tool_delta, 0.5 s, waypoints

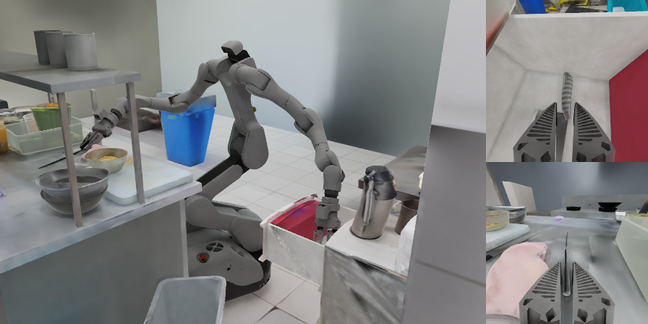R -783 659 2018, -40 44 -80, -90 0 44, 27. L 322 952 1497, -16 89 -43, -84 10 53, 42. Base. Camera 683, 0 34 94, 100 0 0

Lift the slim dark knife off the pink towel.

R498499505500500500501 L530513416499502499501 B500500500
